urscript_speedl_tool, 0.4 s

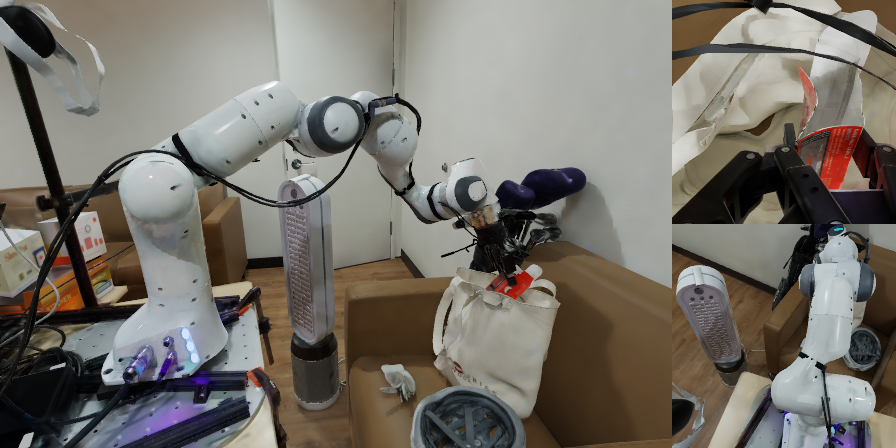R 457 430 811, 35 91 -22, -10 -20 -97, 43. Camera 563, -1 30 95, 100 4 0

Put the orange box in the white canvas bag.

speedl(in_tool([-0.049, -0.020, 0.093, -0.02, -0.04, -0.04]), a=5)
rq_move(245)
